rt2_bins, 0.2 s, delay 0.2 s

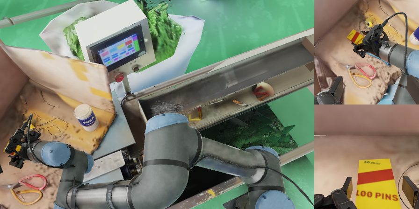R 579 425 161, 54 63 -56, 77 -64 2, 72. L 377 382 473, 48 -3 -88, -2 -100 2, 88. Camera 87 31 1062, 44 -19 -88, -39 -92 0

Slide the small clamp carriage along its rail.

0 122 121 142 128 128 128 1 128 128 128 128 128 128 0
